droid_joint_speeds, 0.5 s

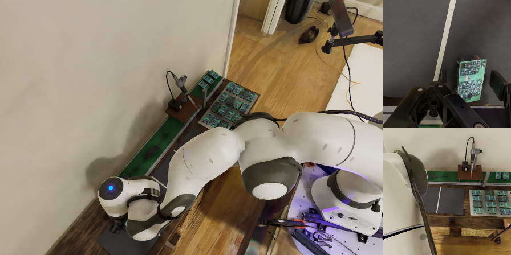R joints 25 75 14 -64 -13 145 31, 606 452 24, 3 15 -99, -13 98 14, 59. Camera 311 430 993, 27 -43 -86, -85 -53 0

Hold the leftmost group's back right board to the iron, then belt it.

[0.00, 0.00, 0.00, 0.00, 0.00, -0.01, 0.00, 0.37]
